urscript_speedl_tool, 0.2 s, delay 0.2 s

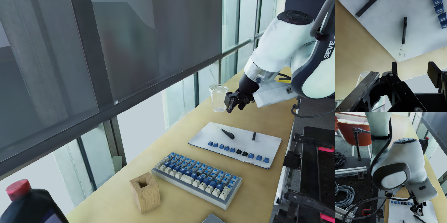R 216 310 669, -21 85 49, -92 0 -39, 50. Camera 450, -4 41 91, 100 9 0

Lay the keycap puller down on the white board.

halt
